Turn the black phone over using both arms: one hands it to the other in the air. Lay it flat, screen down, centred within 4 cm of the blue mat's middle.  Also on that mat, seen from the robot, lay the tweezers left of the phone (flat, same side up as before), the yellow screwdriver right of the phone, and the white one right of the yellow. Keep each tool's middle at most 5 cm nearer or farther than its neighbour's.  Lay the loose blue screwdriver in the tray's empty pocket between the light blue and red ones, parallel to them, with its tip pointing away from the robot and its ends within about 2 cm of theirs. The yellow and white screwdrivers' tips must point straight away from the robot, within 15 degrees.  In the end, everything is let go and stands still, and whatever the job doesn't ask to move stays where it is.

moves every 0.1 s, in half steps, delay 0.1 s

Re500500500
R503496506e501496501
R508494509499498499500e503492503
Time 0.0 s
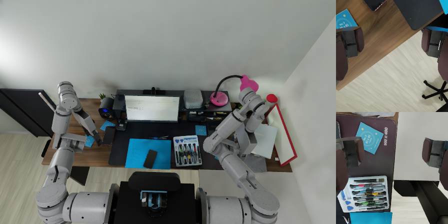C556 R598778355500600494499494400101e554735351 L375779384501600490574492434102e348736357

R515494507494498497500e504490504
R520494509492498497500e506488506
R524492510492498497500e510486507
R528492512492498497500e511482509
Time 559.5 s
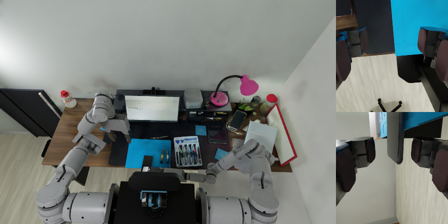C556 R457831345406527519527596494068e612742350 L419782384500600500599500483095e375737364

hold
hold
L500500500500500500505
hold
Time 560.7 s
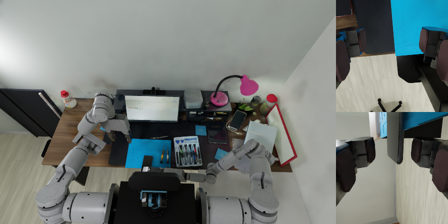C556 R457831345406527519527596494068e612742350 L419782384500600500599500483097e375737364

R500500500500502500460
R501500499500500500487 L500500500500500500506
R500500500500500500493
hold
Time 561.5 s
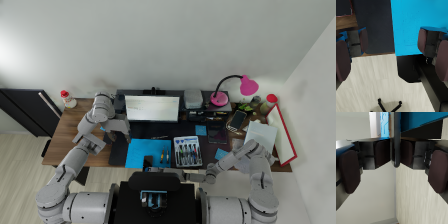C556 R457831346406527520526596494016e612743350 L419782384500600500599500483095e375737364

hold
hold
hold
hold
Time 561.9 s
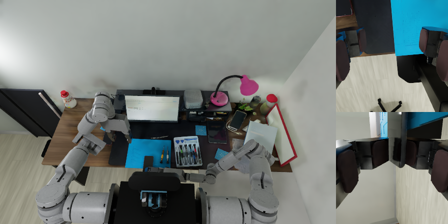C556 R457831345406527520526596494016e612743350 L419782384500600500599500483095e375737364

hold
hold
hold
hold
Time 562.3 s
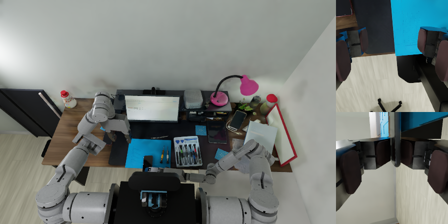C556 R457831345406527520526596494016e612743350 L419782384500600500599500483095e375737364

hold
hold
L500500500500500500505
hold
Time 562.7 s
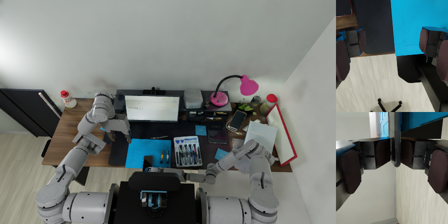C556 R457831345406527520526596494016e612743350 L419782384500600500599500483097e375737364

hold
L500500500500500500506
hold
hold
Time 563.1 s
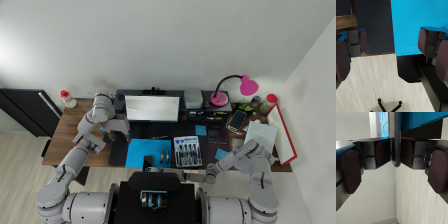C556 R457831345406527520526596494016e612743350 L419782384500600500599500483093e375737364

L500500500500500500507
hold
hold
L500500500500500500505
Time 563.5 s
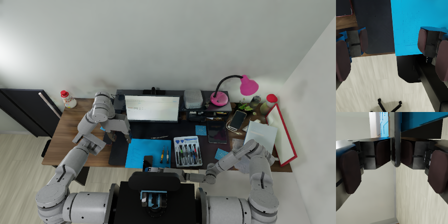C556 R457831345406527520526596494016e612743350 L419782384500600500599500483095e375737364

hold
hold
L500500500500500500505
hold
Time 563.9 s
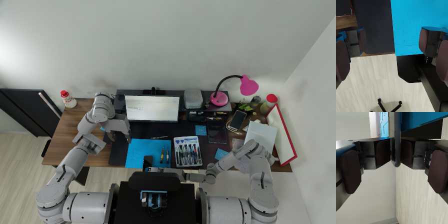C556 R457831345406527520526596494016e612743350 L419782384500600500599500483095e375737364

hold
hold
hold
hold
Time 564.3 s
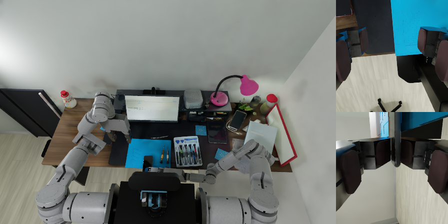C556 R457831345406527520526596494016e612743350 L419782384500600500599500483095e375737364

hold
hold
L500500500500500500505
hold
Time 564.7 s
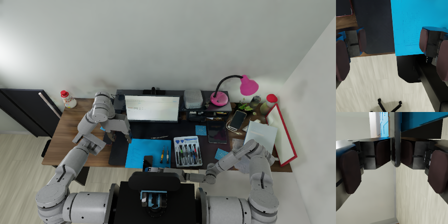C556 R457831345406527520526596494016e612743350 L419782384500600500599500483097e375737364

hold
L500500500500500500506
hold
hold
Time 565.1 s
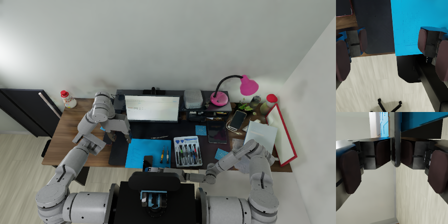C556 R457831345406527520526596494016e612743350 L419782384500600500599500483093e375737364

L500500500500500500507
hold
hold
L500500500500500500505
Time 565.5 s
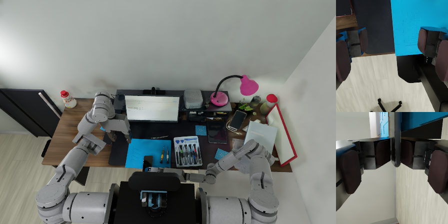C556 R457831345406527520526596494016e612743350 L419782384500600500599500483095e375737364

hold
hold
L500500500500500500505
hold
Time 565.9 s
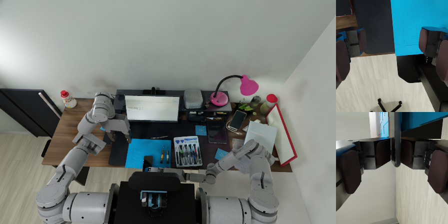C556 R457831345406527520526596494016e612743350 L419782384500600500599500483095e375737364

hold
hold
R500480500
R500460500
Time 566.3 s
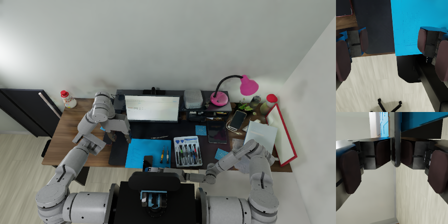C556 R457830345406528519527596493016e612742350 L419782384500600500599500483095e375737364

R501450501
R503446506
R503446511501500501500 L500500500500500500505
R501448518501500504500
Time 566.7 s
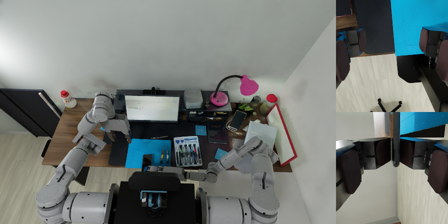C556 R456820345406527519526596493016e614736351 L419782384500600500599500483097e375737364

R502450540501498507500
R505454557503496509500e496446513 L500500500500500500506
R505470551504498507500
R502484534504498504500
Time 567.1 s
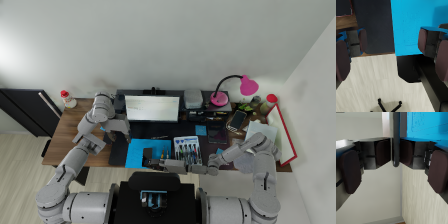C556 R458810354404522518521598494016e616727353 L419782384500600500599500483093e375737364

R501490527501498504500 L500500500500500500507
R503492528501498504500
R501490527501498504500
R503490528501498504500 L500500500500500500506
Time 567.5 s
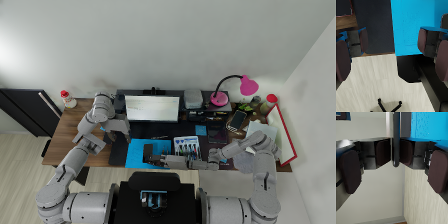C556 R458809360403519517519598495016e614725354 L419782384500600500599500483095e375737364

R503490528501498504500
R501492524
R500492523503498503500
R501490524503498506500
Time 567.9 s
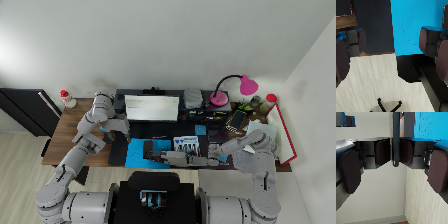C556 R459807365403517516516599495016e613723355 L419782384500600500599500483095e375737364

R503490528
R501490527501498504500
R501490527
R501492527501498504500
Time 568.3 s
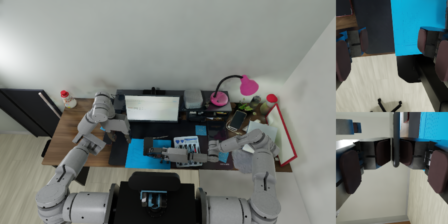C556 R459805371402513515513599497016e611722355 L419782384500600500599500483095e375737364

R501490527
R501494524501498504500
R503494520e482500504 L500500500500500500505
R501494518501500504500
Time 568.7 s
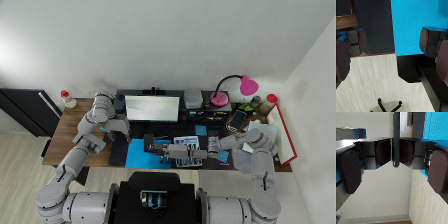C556 R460803376401510514510600498016e609722356 L419782384500600500599500483097e375737364

R500494517
R501496516 L500500500500500500507
R500494514501498501500
R501494513
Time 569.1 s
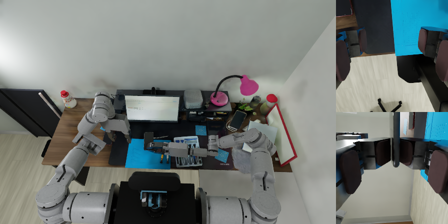C556 R460802379401508514508600498016e608722356 L419782384500600500599500483094e375737364

R501496513500500503500 L500500500500500500506
R501496510
R500498508
R500498508501498501500 L500500500500500500506
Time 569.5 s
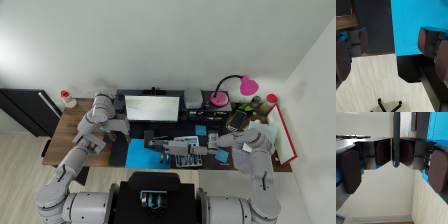C556 R460801382401507513506600498016e607723356 L419782384500600500599500483095e375737364

R500496508
R500498506
R500498506
R500498506
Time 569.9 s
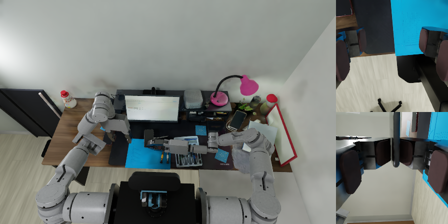C556 R460801383401506513506600498016e606723357 L419782384500600500599500483095e375737364

R500496506500500503500
R499498504
R500500503
R501498504
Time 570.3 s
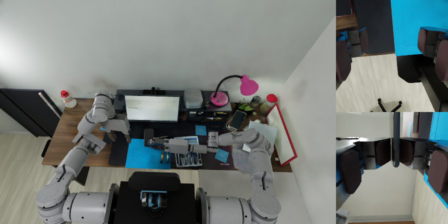C556 R460801384401505513505600498016e605723357 L419782384500600500599500483095e375737364

R500498506
R500498506
R501498504 L500500500500500500505
R501498504501498501500
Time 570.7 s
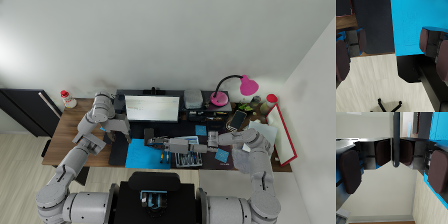C556 R460801385401505513505600498016e605723357 L419782384500600500599500483097e375737364

R499498504
R499498504 L500500500500500500507
R500498503
hold
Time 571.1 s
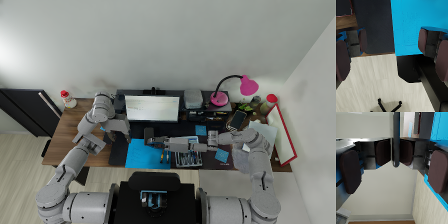C556 R460800386401504512504600499016e605724357 L419782384500600500599500483094e375737364

L500500500500500500506
hold
hold
L500500500500500500505
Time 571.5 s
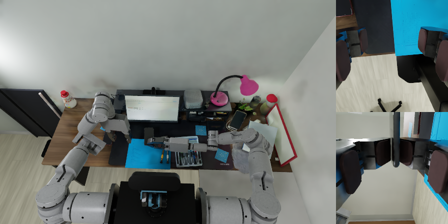C556 R460800386401504512504600499016e605724357 L419782384500600500599500483096e375737364

hold
hold
hold
hold
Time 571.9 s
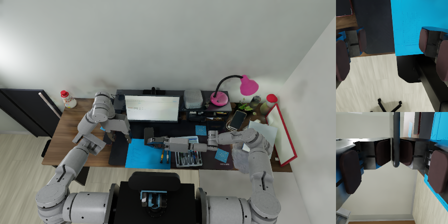C556 R460800386401504512504600499016e605724357 L419782384500600500599500483095e375737364

R500500500534500498500
R500500500568498492500
R500500500588496490500
R500500500602496487500 L500500500500500500505
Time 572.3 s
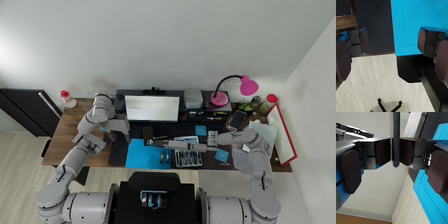C556 R460799386401504511507594534016e604724357 L419782384500600500599500483095e375737364

R501500501605496487500e487490504
R500498500605496487500e482488504
R500502500606496486500 L500500500500500500506
R499500499603496486500
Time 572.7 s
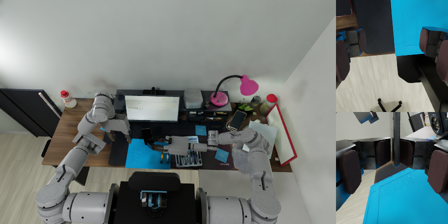C556 R461800386401505512513538592016e603724357 L419782384500600500599500483097e375737364

R500500503603496486500
R500498500605494487500 L500500500500500500507
R500498500605496487500e484492504
R500500500605496487500e482490504
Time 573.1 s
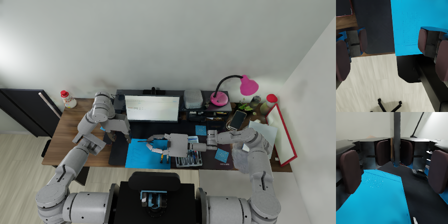C556 R460799386401505512509458590016e603723357 L419782384500600500599500483094e375737364

R500502497605494487500 L500500500500500500505
R500500500605496487500
R501500501598496488500
R500498500589496488500e490494501 L500502500500500500505
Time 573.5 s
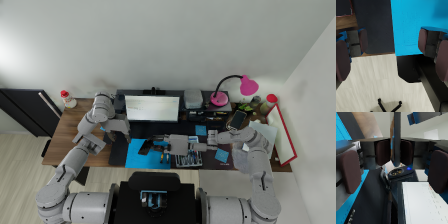C556 R460800385401505512499405531016e602722357 L419782384500600500599500483095e375737364

R500494503548498495500e489488503
R499492499507500499500
R500490500
R500486500
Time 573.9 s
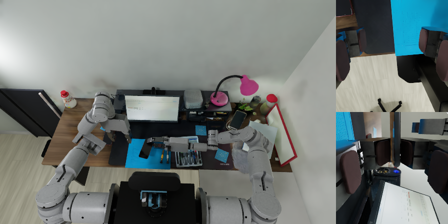C556 R460799385401505513495400502016e601720358 L419782384500600500599500483095e375737364

R500492500
hold
hold
L500500500500500500505
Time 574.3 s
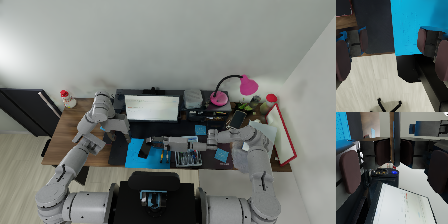C556 R459797385401505513495400502016e601719358 L419782384500600500599500483095e375737364

L500500500
hold
L500500500500500500506
hold
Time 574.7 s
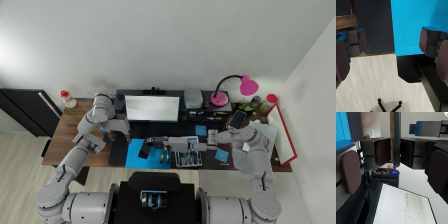C556 R459797385401505513495400502016e601719358 L419782384500600500599500483096e375737364

hold
L500500500500500500507
L500498500
hold
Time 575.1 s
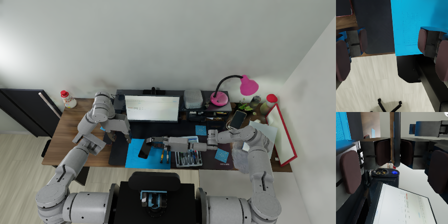C556 R459797385401505513495400502016e601719358 L419782384500600500599500483093e375737364

L500500500500500500505
hold
hold
L500500500500500500505
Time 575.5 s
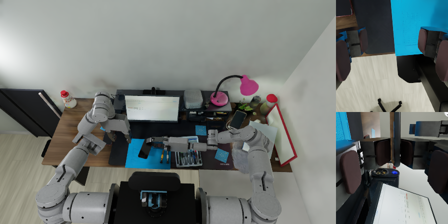C556 R459797385401505513495400502016e601719358 L419782384500600500599500483095e375737364

hold
hold
hold
L513500496500502497500
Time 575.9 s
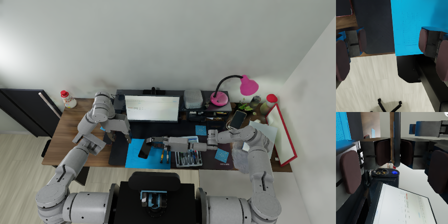C556 R459797385401505513495400502016e601719358 L419782384500600500599500483094e375737364

L523500492
L527500490500502497500
L524500490500504497500e486488503
L521502490499504496505e480486503
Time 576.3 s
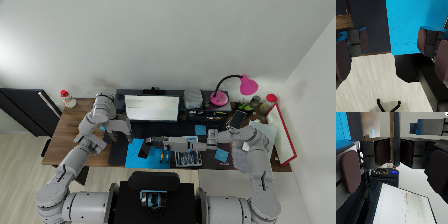C556 R459797385401505513495400502016e601719358 L424782382502600500598498482095e377737364

L518500493500502497500
L524500490501502496500
L528500489501504496506
L527502490499504496500
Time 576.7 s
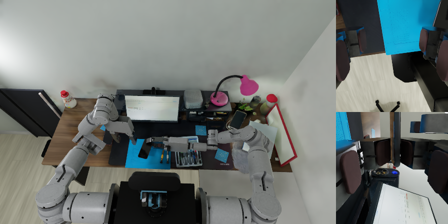C556 R459797385401505513495400502016e601719358 L428782380505600501598495480096e376736364

L527500490499504496500
L526500489500502497507
L527502490500502497500
L527504490501504496500e503500500
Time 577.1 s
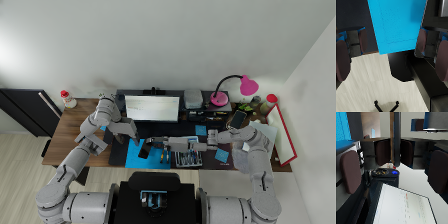C556 R459797385401505513495400502016e601719358 L434782378508600500597492478093e378737364

L527502490501504496505e503502500
L524502493500502497500
L526502492499502496500
L527504490
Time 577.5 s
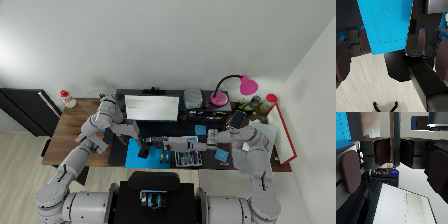C556 R459797385401505513495400502016e601719358 L440783376511599500596490475095e380737364

L527504490500502497500
L526502492500504497500
L514500494
L513504496
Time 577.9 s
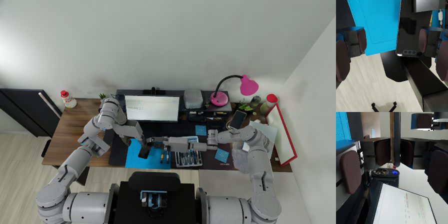C556 R459797385401505513495400502016e601719358 L445783375513599500596488474094e382738364

L517506497
L520506497
L517506497
L514506497500500497506
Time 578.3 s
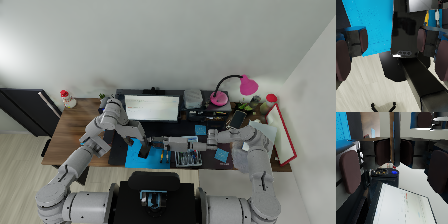C556 R459797385401505513495400502016e601719358 L448784374513599500596488473094e384738364

L513506499
L513506499
L511504497500502500506
L510504499
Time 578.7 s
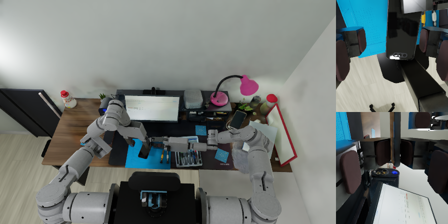C556 R459797385401505513495400502016e601719358 L451785374514599500595486473096e385739363

L508504500
L507502499500500500506
L507502499
L507502499
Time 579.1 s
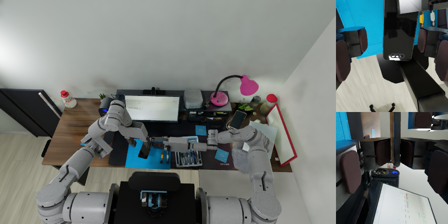C556 R459797385401505513495400502016e601719358 L453786374514599500595486473093e386739363

L506502500500500500506
L506502500
L504502499
L504502499
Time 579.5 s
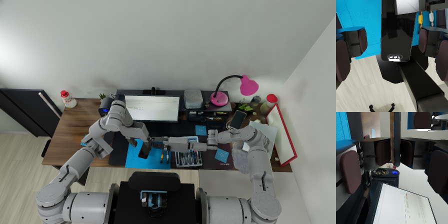C556 R459797385401505513495400502016e601719358 L454786374514599500595486473096e387740363

L504502499
L504504499e494494503
L506504500e493492504
hold
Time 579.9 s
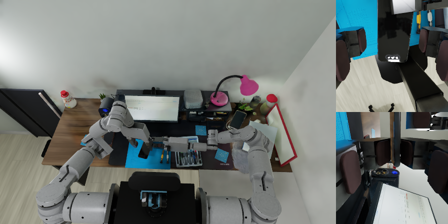C556 R459797385401505513495400502016e601719358 L455787373514599500595486473095e387740363

L503502500
L504502499
L504502499
L506502500500500500505
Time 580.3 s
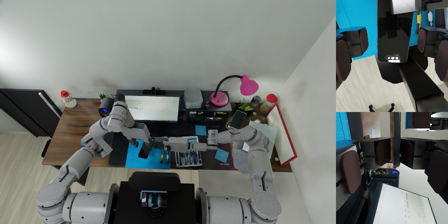C556 R459797385401505513495400502016e601719358 L456788373514599500595486473095e387739363

hold
hold
L500500500500500500506
hold
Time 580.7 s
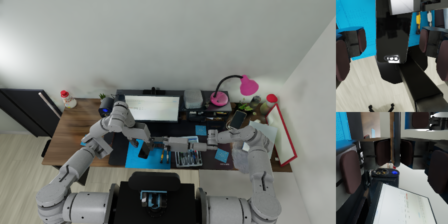C556 R459797385401505513495400502016e601719358 L456788373514599500595486473096e387739363

hold
L500500500500500500507
hold
hold
